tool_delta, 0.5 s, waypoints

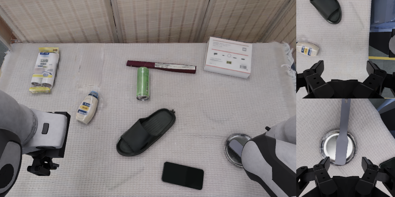R 350 720 119, -1 100 1, -66 0 -75, 65. L -250 561 102, 2 100 -1, -1 -1 -100, 85. Camera 861, -1 92 40, 100 1 0

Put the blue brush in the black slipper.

R512490542500502511501
